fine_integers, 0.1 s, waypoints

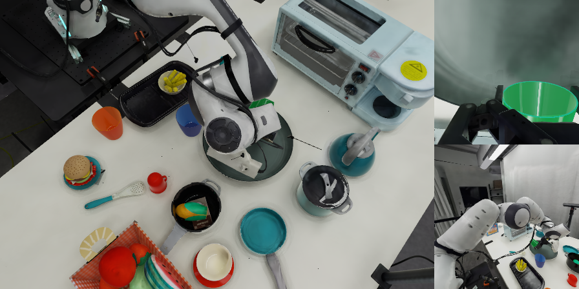R 672 66 33, -14 59 -79, -97 -23 1, 78. Camera 910 -370 857, -30 34 -89, 75 66 0
67156,6637,3321,-20739,16486,7096,7775

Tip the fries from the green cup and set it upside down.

67577,5520,490,-20756,16478,7150,3785
